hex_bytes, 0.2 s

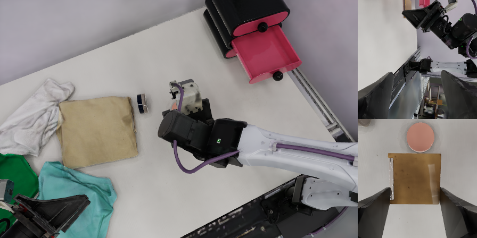R 23 642 198, -20 74 64, 95 -1 31, 68. L -208 537 -1, 56 25 79, 27 -96 11, 63. Camera 751, 0 95 32, 100 0 0

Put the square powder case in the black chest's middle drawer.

931A317DB82A8047F25848008008008008008003F6
